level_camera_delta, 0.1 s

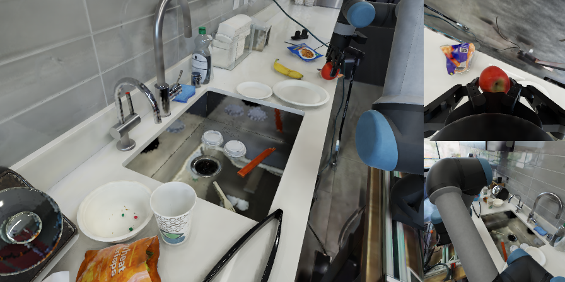R 530 434 1084, -1 100 0, -4 0 -100, 69. Camera 512, 3 61 79, 100 -5 0

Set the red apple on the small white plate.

R500497502500500500492
